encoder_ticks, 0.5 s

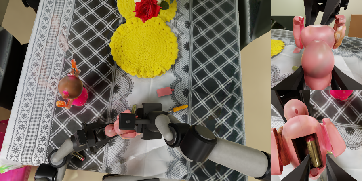R joints -33 35 -55 -124 2 57 -36, 457 49 130, 22 50 -84, 98 -12 18, 23. L joints -11 52 -46 -80 51 -46 -63, 436 121 89, 21 -98 6, -98 -21 -1, 36. Torso joints 616. Base. Camera 359 96 804, 28 -8 -96, -11 -99 5
1673,2447,1419,633,2072,2701,1641,23,1919,2644,1529,1139,2632,1522,1333,36,616,0,0,2048

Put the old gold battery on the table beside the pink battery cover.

1623,2493,1367,630,2009,2591,1608,0,1919,2644,1528,1139,2632,1520,1334,0,616,0,0,2048
